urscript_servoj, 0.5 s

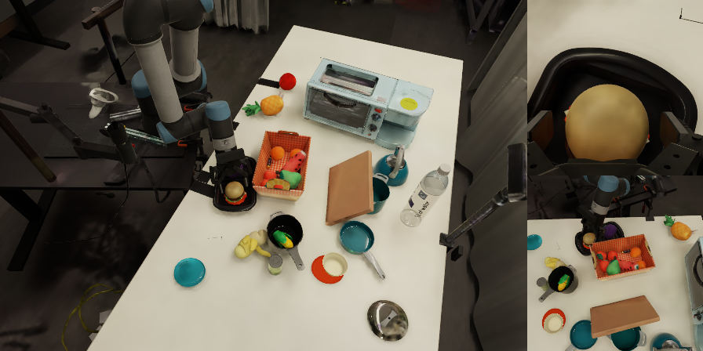R joints -217 -66 147 -200 -96 9, 415 -179 62, 32 -38 -87, -75 -67 2, 82. Camera 773 -769 1056, -23 55 -80, 92 38 0
servoj([-3.7864, -1.1585, 2.5708, -3.4966, -1.6825, 0.1628])
rq_move(9)

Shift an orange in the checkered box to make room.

servoj([-3.7046, -1.5999, 2.5566, -2.9584, -1.7098, 0.2391])
rq_move(75)
